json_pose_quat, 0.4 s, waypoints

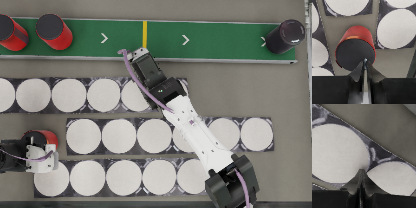R 430 -27 18, 29 18 -94, 51 -86 -1, 0. L 242 305 131, 0 -34 -94, -100 -2 1, 5. Camera 303 -12 878, 10 -3 -99, 1 -100 3
{"right": {"position": [0.430, -0.027, 0.018], "rotation": [0.049, -0.950, -0.261, -0.166], "gripper": 0.000}, "left": {"position": [0.242, 0.305, 0.131], "rotation": [0.124, 0.704, -0.689, 0.118], "gripper": 0.005}}

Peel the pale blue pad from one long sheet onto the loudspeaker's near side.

{"right": {"position": [0.427, -0.031, 0.004], "rotation": [0.048, -0.950, -0.266, -0.156]}, "left": {"position": [0.240, 0.303, 0.131], "rotation": [0.122, 0.702, -0.691, 0.124], "gripper": 0.000}}
